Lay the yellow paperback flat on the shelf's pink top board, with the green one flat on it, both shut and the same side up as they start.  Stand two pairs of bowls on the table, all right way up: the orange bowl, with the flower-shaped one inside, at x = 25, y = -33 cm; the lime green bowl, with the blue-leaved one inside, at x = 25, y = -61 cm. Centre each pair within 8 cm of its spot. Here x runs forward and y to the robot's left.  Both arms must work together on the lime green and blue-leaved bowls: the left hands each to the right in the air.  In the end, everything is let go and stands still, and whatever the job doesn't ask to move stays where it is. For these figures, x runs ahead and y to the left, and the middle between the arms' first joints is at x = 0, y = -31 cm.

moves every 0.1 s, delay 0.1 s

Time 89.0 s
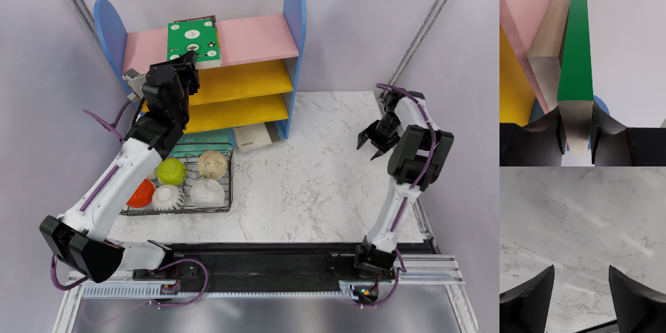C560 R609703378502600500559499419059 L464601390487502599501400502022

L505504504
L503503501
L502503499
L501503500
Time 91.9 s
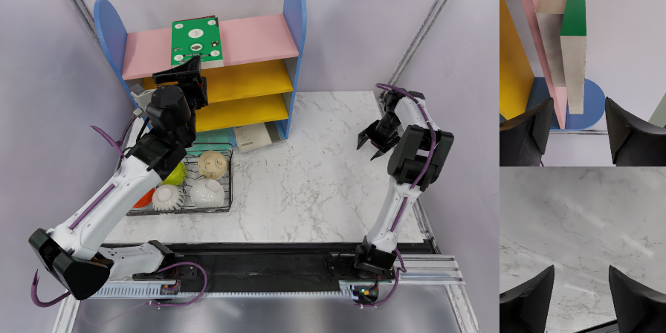C560 R609703378502600500559499419059 L468601378488500599499400499047

L499498499497500502466
L499493499498500502493
L498492505
L497497512
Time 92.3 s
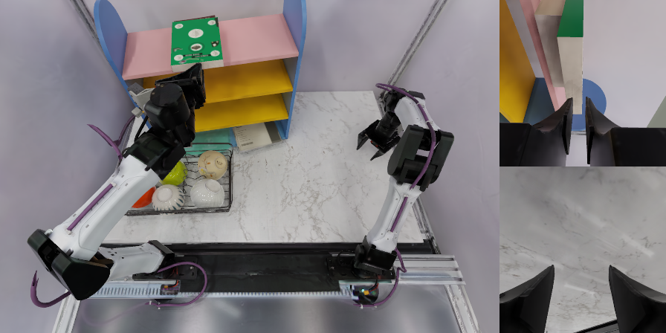C560 R609703378502600500559499419059 L468600377488500599499400500014

L497503519497500502500
L498507523497500502500
L499506523497501502500
L499503522498502501500
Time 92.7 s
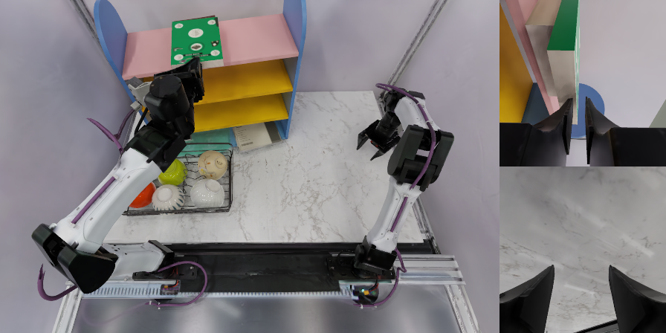C560 R609703378502600500559499419059 L467599382486501599500400501013

L498503523
L497503523
L498502523
L498501523
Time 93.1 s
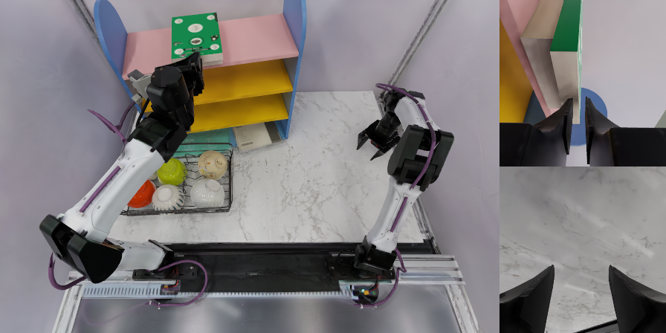C560 R609703378502600500559499419059 L466600389487502599500400502013

L499500517
L499500511
L501501499
L501501492
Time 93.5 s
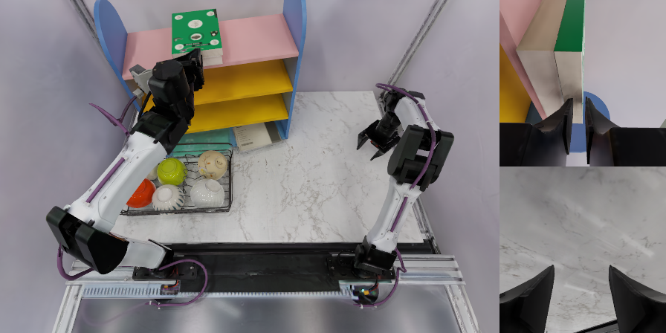C560 R609703378502600500559499419059 L466601392487502599500400502013

L502503487
L500503488
L501500486
L499497487
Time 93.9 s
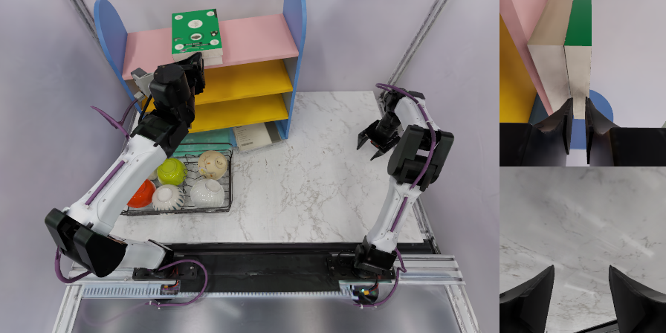C560 R609703378502600500559499419059 L467603390488503599501400503013

L499499486
L500500486
L500499486
L499499487
